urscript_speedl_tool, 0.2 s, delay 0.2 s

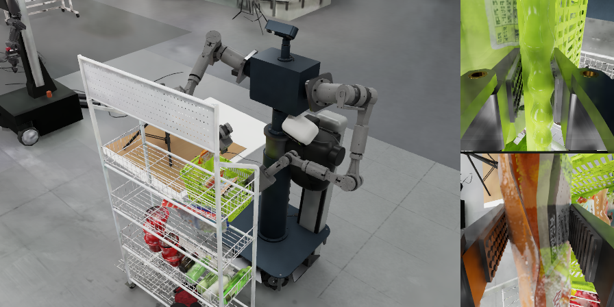R -64 1148 1749, -17 71 68, 55 65 -53, 41. L 71 1361 1654, -51 80 32, 66 61 -45, 16. Camera 1192, 0 56 83, 100 0 0

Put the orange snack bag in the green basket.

speedl(in_tool([-0.043, 0.084, 0.112, 0.00, 0.00, 0.00]), a=5) # right
rq_move(130) # right
speedl(in_tool([0.000, 0.000, 0.000, 0.00, 0.00, 0.00]), a=5) # left
rq_move(255) # left
